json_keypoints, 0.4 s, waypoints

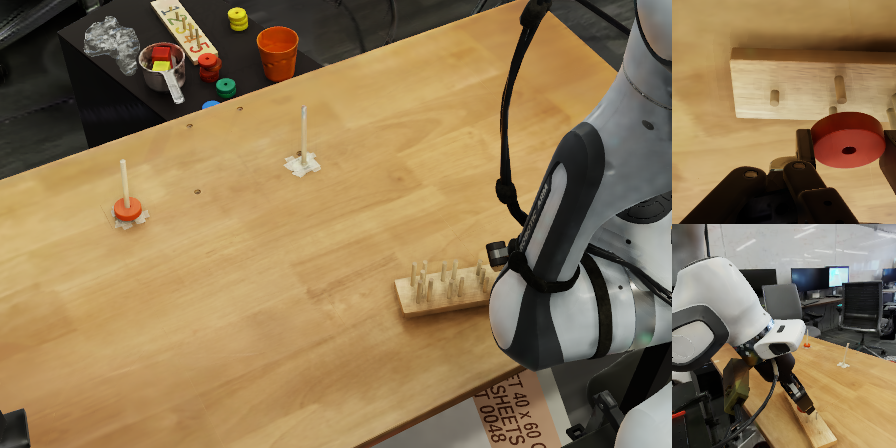R 408 -92 74, 46 -11 -88, 22 97 -1, 37. Camera -156 437 1003, 59 -28 -76, -44 -90 0
{"arm": {"points": [352.9, -78.7, 179.7, 401.7, -119.6, 74.1, 414.4, -64.5, 73.8]}}

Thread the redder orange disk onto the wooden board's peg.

{"arm": {"points": [359.6, -79.7, 172.1, 413.5, -101.6, 66.7, 417.8, -82.0, 66.7]}}
